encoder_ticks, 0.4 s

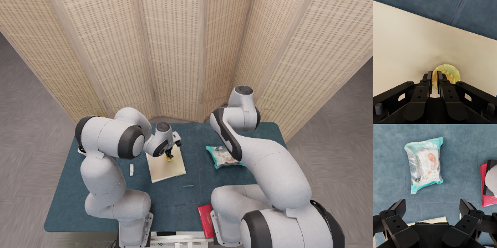R joints 1 -40 0 -154 0 112 45, 322 -249 323, -3 0 -100, -100 -2 3, 85. L joints -5 11 -17 -156 13 166 -18, 358 85 42, 0 0 -100, -88 -48 0, 8. Camera -170 -10 1159, 57 -2 -82, -3 -100 1
2057,1589,2047,291,2044,3325,2555,85,1996,2173,1854,272,2200,3941,1845,8

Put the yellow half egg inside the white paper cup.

2057,1589,2047,291,2044,3325,2555,85,2021,2119,1814,262,2124,3899,1902,0
